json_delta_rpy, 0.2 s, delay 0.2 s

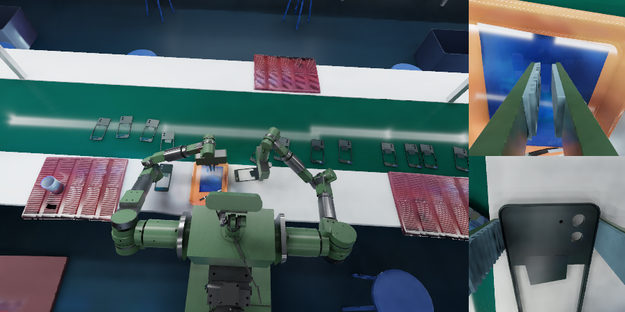R 422 -135 13, 0 0 -100, -99 -16 1, 74. L 422 124 36, 0 0 -100, 15 -99 0, 10. Camera -193 2 1247, 50 1 -87, 5 -100 2

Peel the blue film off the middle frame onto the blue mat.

{"right": {"grip": 0.67}, "left": {"position": {"x": 0.1, "y": 2.6, "z": -5.6}, "grip": 0.07}}
